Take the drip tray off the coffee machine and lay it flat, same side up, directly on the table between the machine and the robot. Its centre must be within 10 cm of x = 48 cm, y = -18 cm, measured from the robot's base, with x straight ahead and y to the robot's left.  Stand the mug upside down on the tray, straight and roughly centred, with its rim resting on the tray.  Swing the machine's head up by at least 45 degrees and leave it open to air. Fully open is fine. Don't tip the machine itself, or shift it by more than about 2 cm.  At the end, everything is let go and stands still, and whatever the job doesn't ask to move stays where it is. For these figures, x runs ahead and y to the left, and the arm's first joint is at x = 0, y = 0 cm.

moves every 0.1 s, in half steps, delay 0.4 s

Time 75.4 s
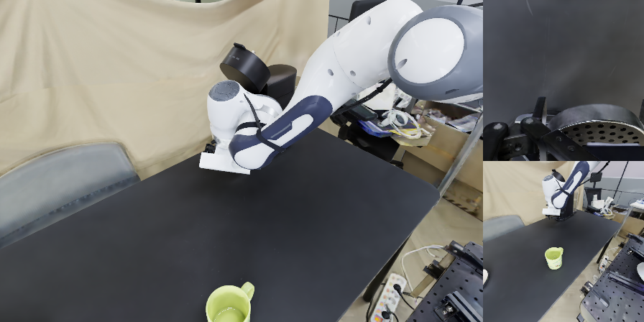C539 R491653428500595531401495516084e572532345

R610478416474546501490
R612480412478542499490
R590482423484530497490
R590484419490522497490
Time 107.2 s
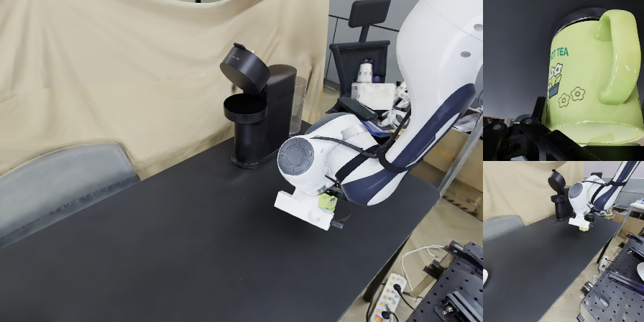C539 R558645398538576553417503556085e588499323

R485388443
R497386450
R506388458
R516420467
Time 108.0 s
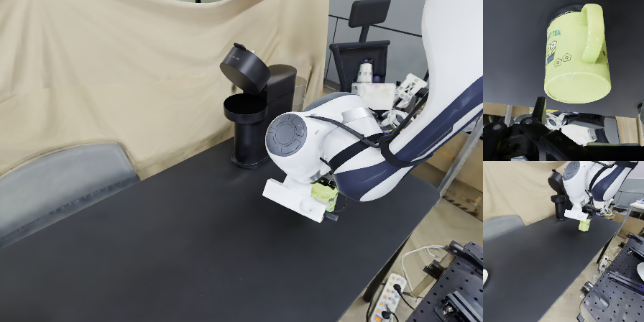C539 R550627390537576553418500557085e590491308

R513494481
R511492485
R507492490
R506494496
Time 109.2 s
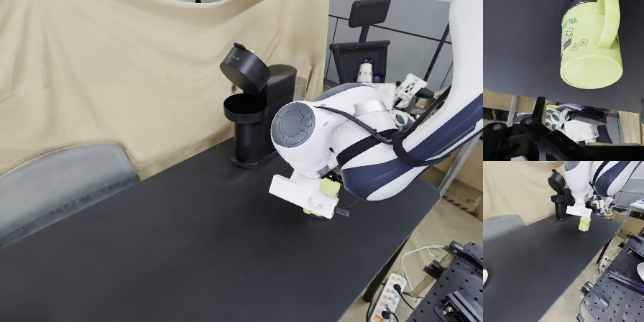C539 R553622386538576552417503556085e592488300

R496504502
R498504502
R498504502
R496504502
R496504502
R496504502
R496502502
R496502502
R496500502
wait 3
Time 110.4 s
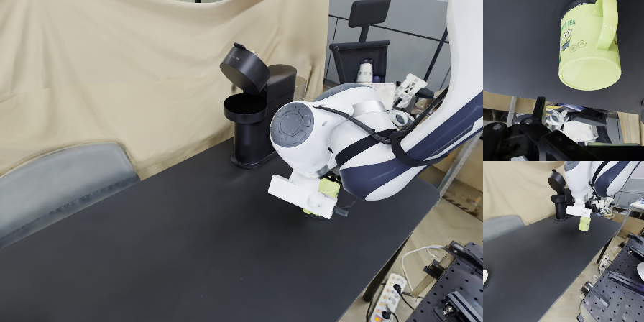C539 R552622386538576552417503556085e591488300

done
